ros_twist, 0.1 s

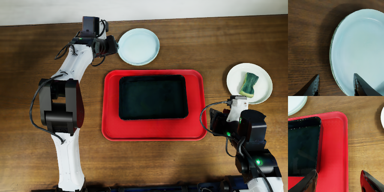R 251 -224 156, 76 13 -63, -2 -98 -22, 47. L 572 139 78, 50 -34 -80, 1 -92 39, 37. Camera 21 21 916, 37 0 -93, -4 -100 -2

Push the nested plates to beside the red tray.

right_twist: {linear: {x: 0.000, y: 0.000, z: 0.000}, angular: {x: 0.00, y: 0.00, z: 0.00}}
right_gripper: {position: 0.048}
left_twist: {linear: {x: 0.042, y: -0.024, z: -0.076}, angular: {x: 0.03, y: -0.01, z: 0.01}}
left_gripper: {position: 0.037}
